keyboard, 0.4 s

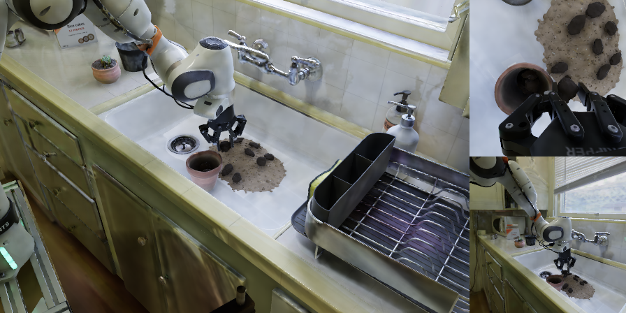R -31 786 1020, 6 99 11, 95 -9 28, 34. Camera 918, 0 63 78, 100 0 0

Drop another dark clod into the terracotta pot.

> a24 f4 s13 x34
